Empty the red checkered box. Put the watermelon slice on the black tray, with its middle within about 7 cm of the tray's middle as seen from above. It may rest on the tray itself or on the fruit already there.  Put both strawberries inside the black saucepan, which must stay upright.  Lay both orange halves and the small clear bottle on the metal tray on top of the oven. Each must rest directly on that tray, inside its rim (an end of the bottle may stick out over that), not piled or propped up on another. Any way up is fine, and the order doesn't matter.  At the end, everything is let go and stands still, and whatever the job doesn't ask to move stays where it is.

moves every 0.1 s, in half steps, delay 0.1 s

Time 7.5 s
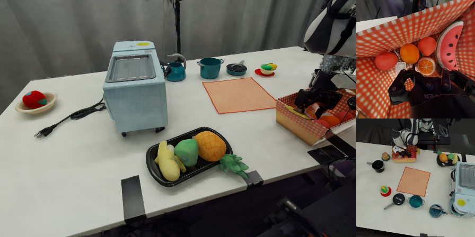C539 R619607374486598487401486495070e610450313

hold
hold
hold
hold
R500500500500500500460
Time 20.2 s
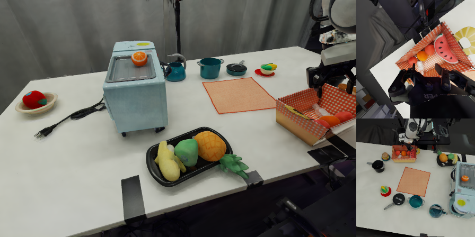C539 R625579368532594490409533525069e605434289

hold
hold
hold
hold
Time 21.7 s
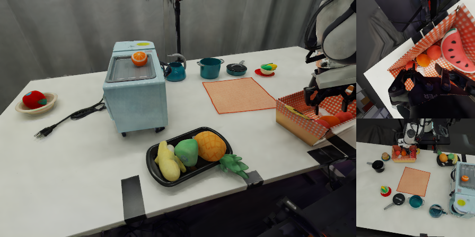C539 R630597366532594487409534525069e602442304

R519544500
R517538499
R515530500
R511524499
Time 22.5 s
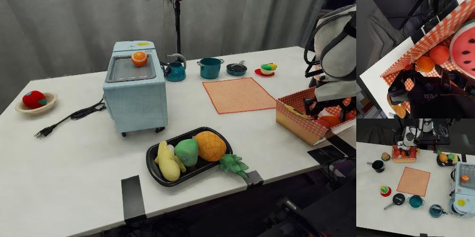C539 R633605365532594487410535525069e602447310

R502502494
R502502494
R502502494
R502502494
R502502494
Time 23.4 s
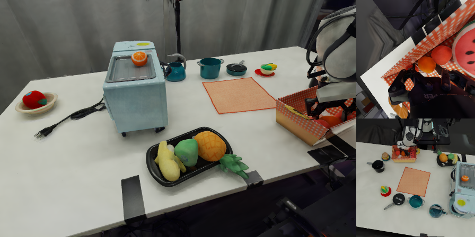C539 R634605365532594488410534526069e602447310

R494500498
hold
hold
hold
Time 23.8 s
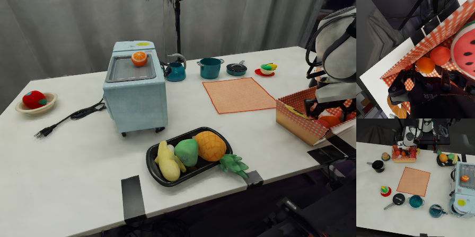C539 R633605365532594488410534526069e602447310

hold
hold
R500498500500500500460
R500498500500500500460
R500498500500500500460
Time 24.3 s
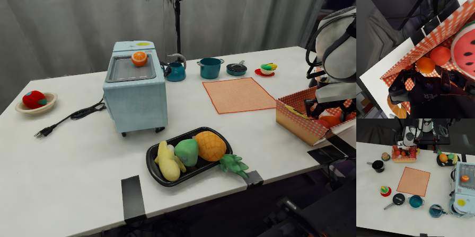C539 R633605365532594488410534526057e602447310

R500498500500500500460
R496484501500500500460
R493472502500500500460
R481448509500500500460
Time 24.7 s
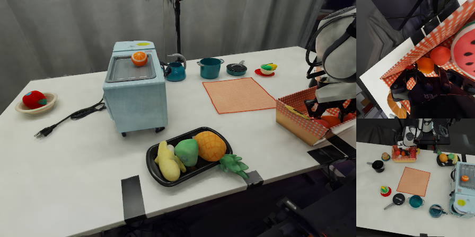C539 R633605365532594488410534526055e603446309

R471428512
R448404517498496499490
R428390522498494499490
R393382521498488499490
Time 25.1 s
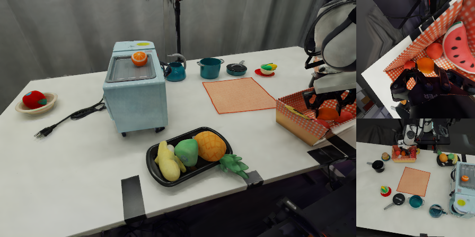C539 R627595369532594491409533525055e602442303

R364382518498482499490
R341392513498480499490
R327404509496480501490
R322418505496480501490
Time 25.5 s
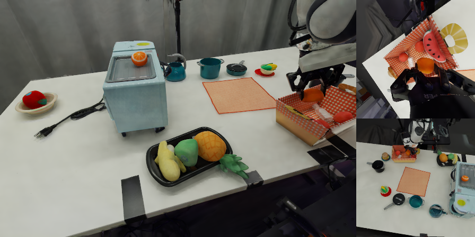C539 R607579374533594497407533515055e600436293

R322428505496480501490
R321440503496478501490
R319446502496480501490
R317452502496480501490
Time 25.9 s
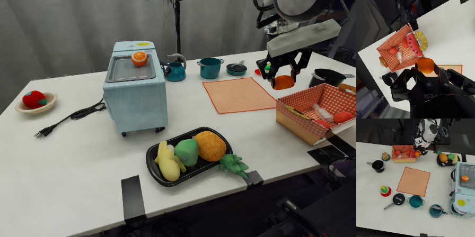C539 R580570376533594503406533503055e596434287

R315454501494480500490
R315458503494480500490
R312464504494480500490
R309470507491480501490
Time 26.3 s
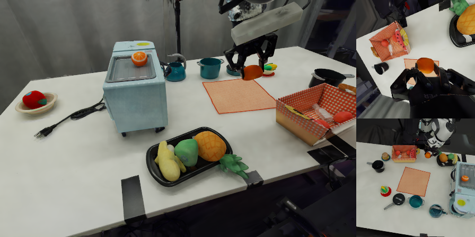C539 R554560377532594510406532491055e590435287

R307474507491480501490
R305476508492478500490
R305476508490478499490
R303478507490478499490
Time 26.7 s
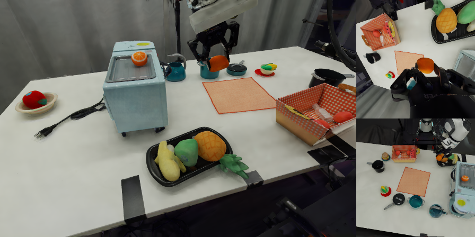C539 R527553378529595515407532481054e582439290

R303480507490476499490
R303484507490478499490
R305488508489482496490
R319496508489486496490
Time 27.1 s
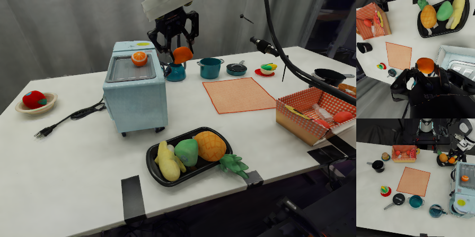C539 R501547379526595518409530473054e572447294

R334504509489490495490
R358516510489494495490
R376522507489494495490
R404534506489494495490
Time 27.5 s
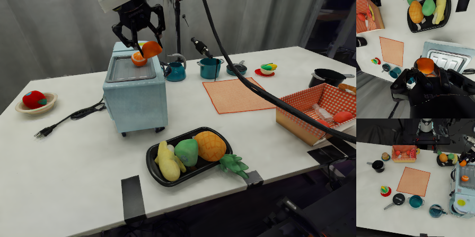C539 R481544381526595518409531471054e560459300

R424540501491494495490
R454538494491494495490
R474530488491494495490
R484522483491492495490
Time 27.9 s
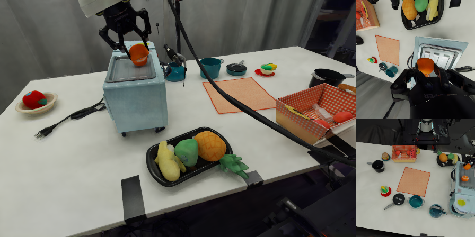C539 R474547383526595517409530471054e554468302

R490516480491492495490
R490514478493492496490
R490516478491492495490
R491516476491492495490
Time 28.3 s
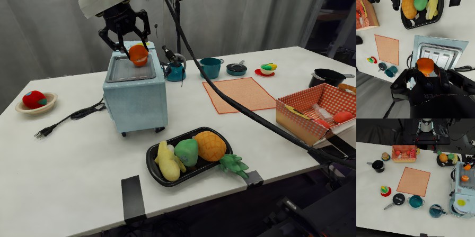C539 R474547384526595517409530471054e553469303

R491516476491492495490
R490516480493494496490
R488514484494496498490
R492510491
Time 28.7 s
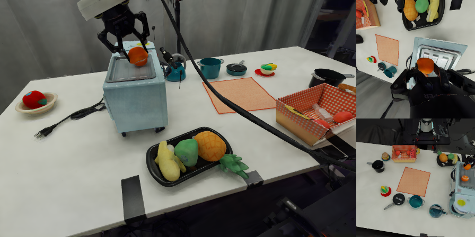C539 R473549381528595516411531467054e552470303

R496504499
hold
R503496503
R504496501
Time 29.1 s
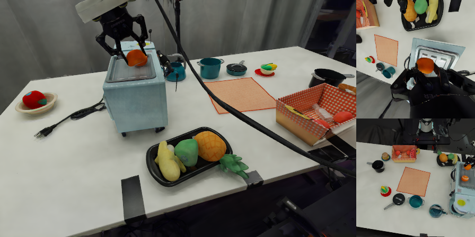C539 R472549381527595515411531467054e551472302

hold
hold
hold
hold
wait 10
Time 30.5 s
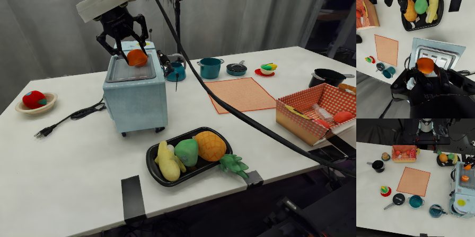C539 R473549381528595515411531467054e552471302

hold
hold
hold
hold
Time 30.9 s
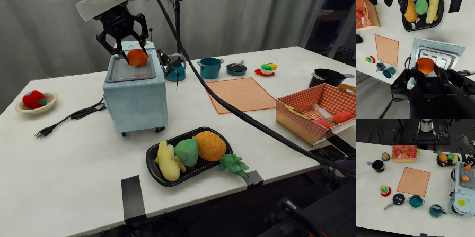C539 R473549381528595515411531467054e552471302

R497502501
R497502501
R495514503
R494526505
R492536506
R489544509
R488544511
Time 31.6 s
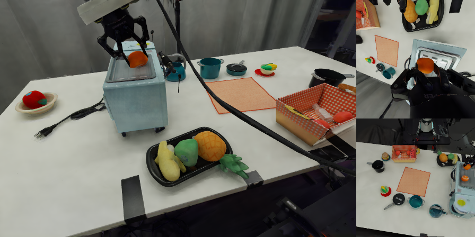C539 R473552380528595514411532466054e552471302

R489542513
R489530513503502503516
R489520513503502503516
R489512513503502503516
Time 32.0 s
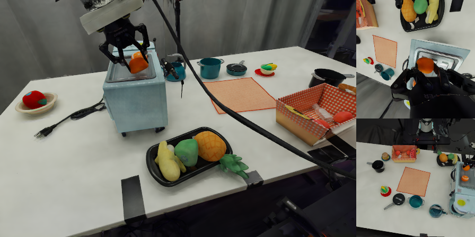C539 R473555380528595514411531466059e551472303

R491510514501502503511
R493496508
R496484505
R506462502
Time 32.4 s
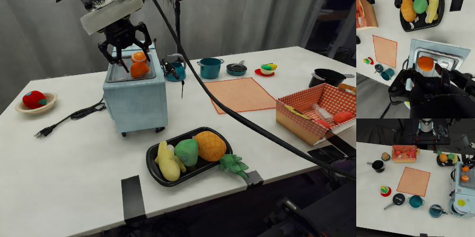C539 R473555380528595514411531467069e552471303

R516442497
R547436492502502501492
R578438485500502500492
R624458480500504500493
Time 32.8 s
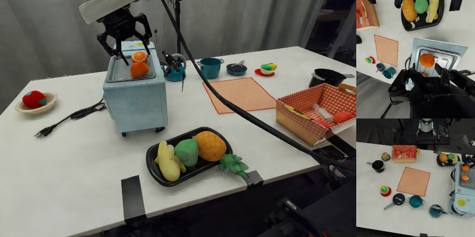C539 R476548381527595515410531468061e556465301

R656474477501506503500
R682496473503510503500
R699512468503510505500
R704526463505512506500
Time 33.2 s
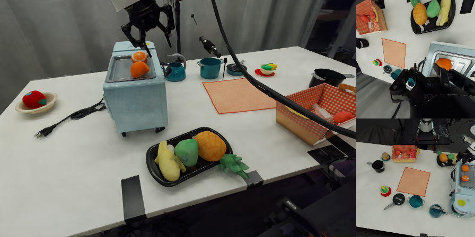C539 R498545382527595515409531472061e568451297

R701534460505510506500
R695536460506510506500
R688534462506510506500
R682532467508508507500
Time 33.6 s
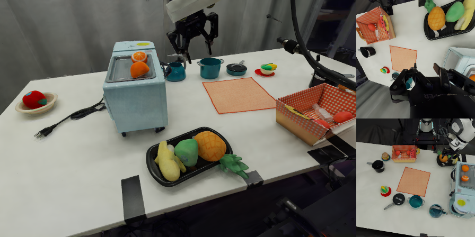C539 R527552379527595514407529479061e582439289

R680530475509508505500
R678528480511506505500
R677528484511504504500
R674526487511502504500
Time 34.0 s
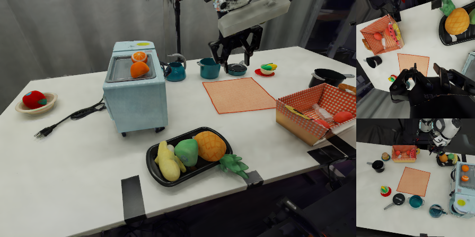C539 R555559376525596514404527488061e593433282

R671526489510500503500
R670526492510500501500
R669524496510500501500
R668524498510500501500
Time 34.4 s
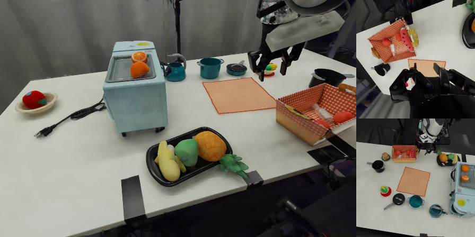C539 R582566374525596516404526496061e601431279

R668526500510498501500
R666526504508496500500
R666528506506494500500
R648526511504492499500
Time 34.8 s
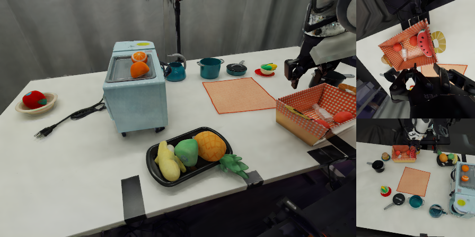C539 R608572372524595518403524501061e606430279

R632528514503490497500
R607530521501488496500
R588532526502488494500
R564530530502488494500
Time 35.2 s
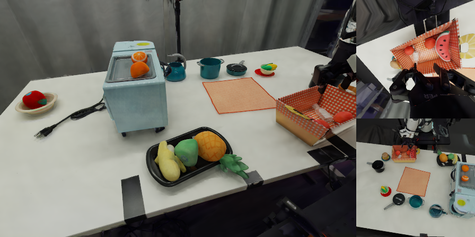C539 R626576370523596519403523502061e610431281

R550526534502488494500
R531516535500488494500
R517508533500488494500
R511500531500488494500
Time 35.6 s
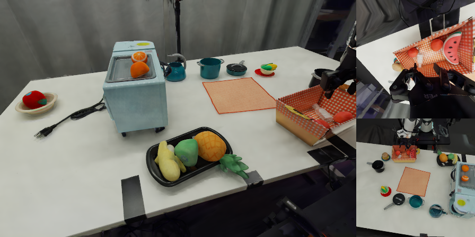C539 R631580370523596518403523502061e611432285

R509496530502488494500
R511496533502488494500
R511496533502488494500
R511496531502488494500
R511496531502488494500
R511498526502490494500
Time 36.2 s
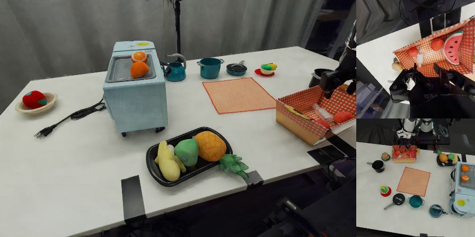C539 R631580372523595519403523500061e611433286

R509500519499494496500
R505502510
R503502505
R500500500
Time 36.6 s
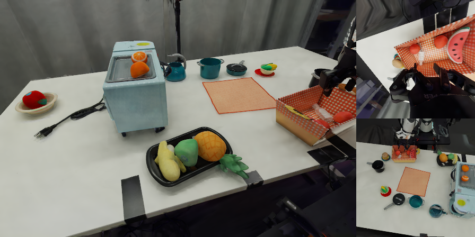C539 R632580374524595520403525497061e610433288

R497498497
R497498495
R497498495
R497498495
R497498495
R497498495
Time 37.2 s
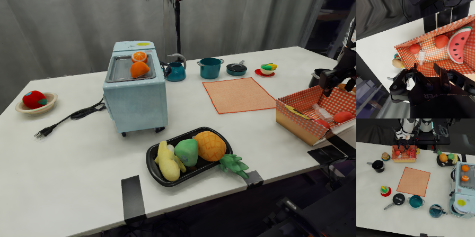C539 R632580375524595520403525497061e610434288

R497498495
R497498495
R497498495
R499498496
R499498496
R499496496
R499496496
R499496497
R499496497
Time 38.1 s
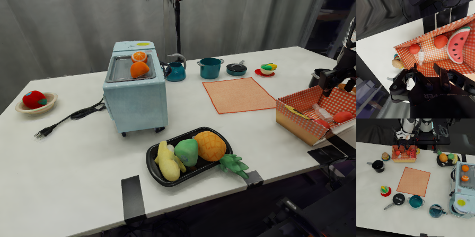C539 R632580374524595520403525497061e610433288

hold
hold
hold
hold
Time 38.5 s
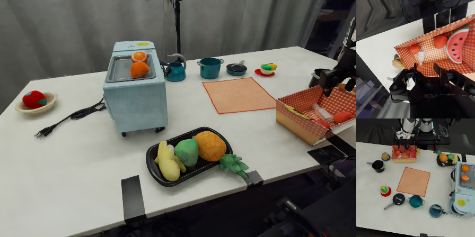C539 R632580374524595520403525498061e610433288

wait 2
R503514505
R508526509
R512550516
R518574524
R523590532
R527602540
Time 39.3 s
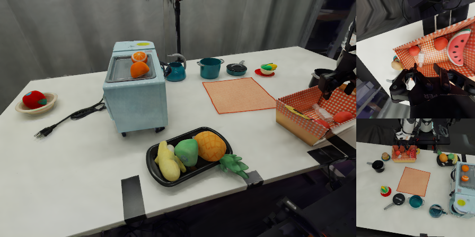C539 R633585373524595518403525497061e610436293

R527600540
R523594539
R520582538
R516572536505496497500
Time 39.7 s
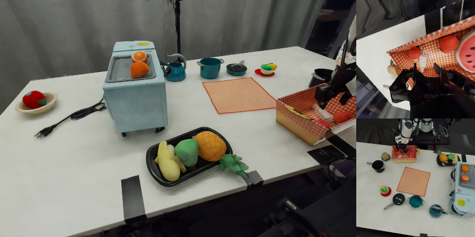C539 R636596376524596518403525498061e609442304

R513560533505496497500
R511554531504496499500
R509546526
R507540523
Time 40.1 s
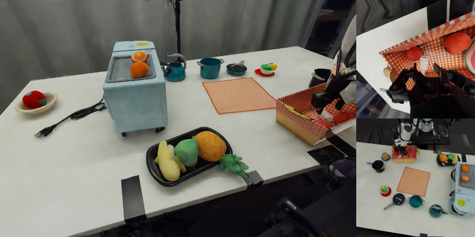C539 R638602378524595518403525497061e607448311

R505532516
R503524509
R502520507
R501516509
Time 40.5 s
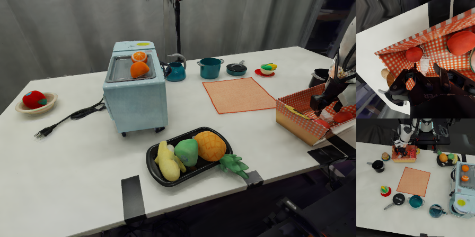C539 R638604378524595518403525497061e606450313

R500514508
R500514508
R500514508
R500514508
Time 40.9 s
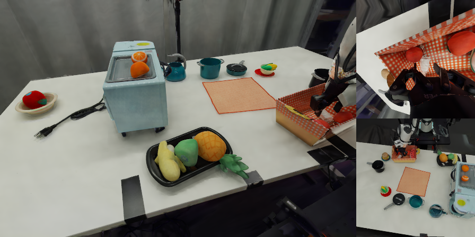C539 R638604378524595518403525497061e606450313

R500514508
R500512508
R500508506
R501504504
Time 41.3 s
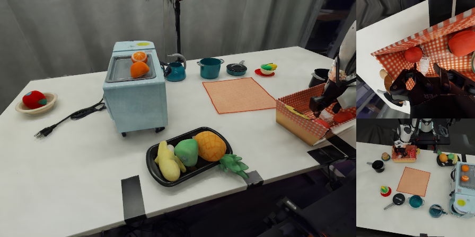C539 R638606379524595520403525497061e605452315

hold
hold
R501496498
R501496498
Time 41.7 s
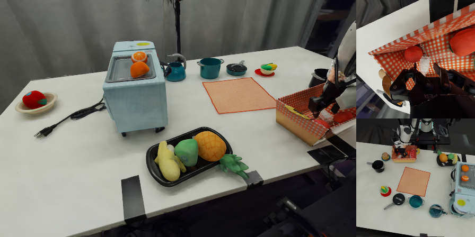C539 R638606380524595520403525497061e605452316

R499496497
R499496497
R499496497
R499496497
R499496497
R499496497
R499496497
R499496497
R499496497
R499498497
R499498496
R499500496
R499500496
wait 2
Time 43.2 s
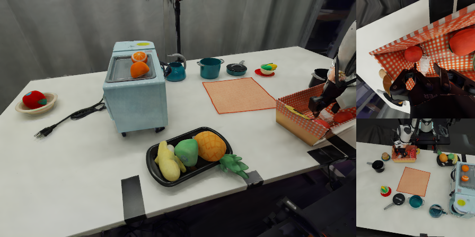C539 R638606379524595520403525497061e605452315

hold
hold
R502500501500500500460
R502500501500500500460
R502500501500500500460
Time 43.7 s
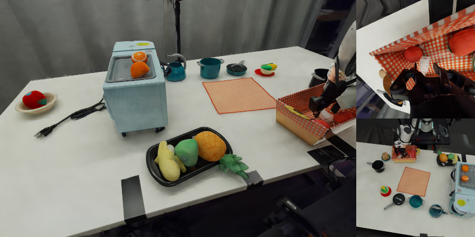C539 R638606379524595520403525497049e605452315

R502500501500500500460
R502502501500500500460
R502502501500500500470
R497488497500500500471
